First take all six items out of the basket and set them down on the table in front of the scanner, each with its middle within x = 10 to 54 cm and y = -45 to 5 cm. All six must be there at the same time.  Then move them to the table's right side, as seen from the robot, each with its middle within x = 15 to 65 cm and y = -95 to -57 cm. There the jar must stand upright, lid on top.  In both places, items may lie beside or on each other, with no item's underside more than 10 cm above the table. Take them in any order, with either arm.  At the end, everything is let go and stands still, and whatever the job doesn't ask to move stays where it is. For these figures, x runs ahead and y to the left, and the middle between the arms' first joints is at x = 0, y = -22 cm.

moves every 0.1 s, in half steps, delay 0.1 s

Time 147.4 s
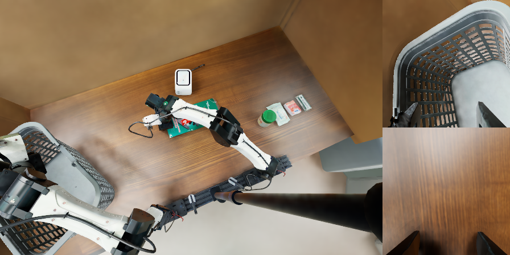C571 R463732332470595495468495595052 L372641271428561533568554550045

R506506500
R506506500
R506504500
R507494498
R509484499
R520484503
R531484510
R545486515
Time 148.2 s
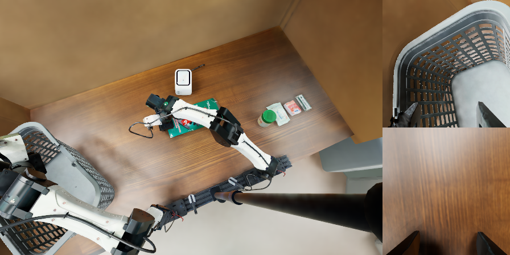C571 R464733332470595494469496595052 L372641271428561533568554550045

R550486520
R562484528
R571484534503498499500
R583484534503494497500
R591484531506490496500
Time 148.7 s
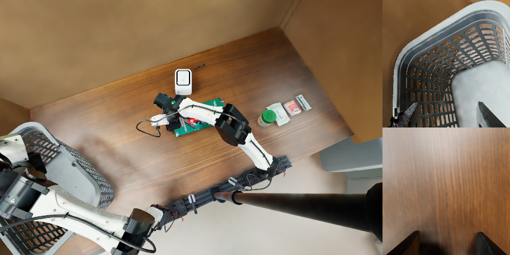C571 R474733333472596493469498595052 L372641271428561533568554550045

R596484529508486495500
R598482529509484493500
R598482534511482494500
R599482538511484494500
R597482544511486494500
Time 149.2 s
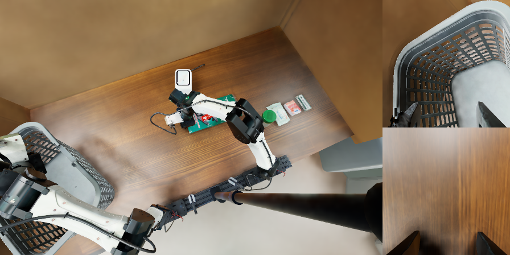C571 R492733335477597492463499593052 L372641271428561533568554550045

R595482548510486495500
R594480551510488495500
R593480553511488494500
R592480555511488494500
R593480553511488494500
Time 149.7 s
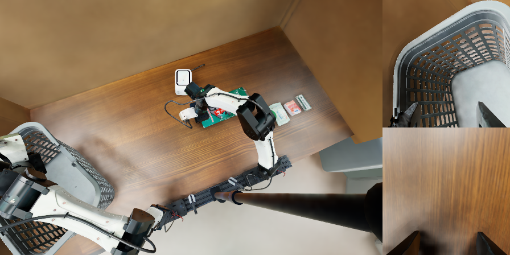C571 R510733343482598493458499591052 L372641271428561533568554550045

R596480552511488494500
R596480552511488494500
R596480552512488492500
R594480551512488492500
R595482549512488492500
